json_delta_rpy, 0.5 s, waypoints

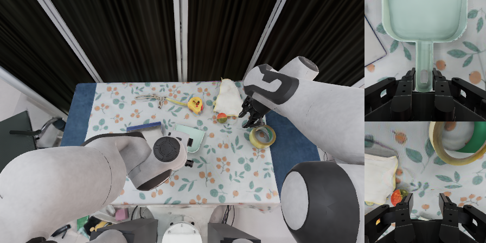R 520 -261 104, -14 33 -93, -97 -25 6, 42. L 343 8 53, 11 -4 -99, -25 -97 1, 23. Camera 173 -44 871, 39 5 -92, 6 -100 -3

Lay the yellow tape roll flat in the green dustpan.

{"right": {"position": {"x": 1.3, "y": -54.8, "z": -3.3}, "rotation": {"roll": 1.0, "pitch": -2.0, "yaw": -0.6}, "grip": 0.50}, "left": {"position": {"x": -1.4, "y": -14.9, "z": -16.7}, "rotation": {"roll": 0.5, "pitch": -0.4, "yaw": 12.3}, "grip": 0.00}}
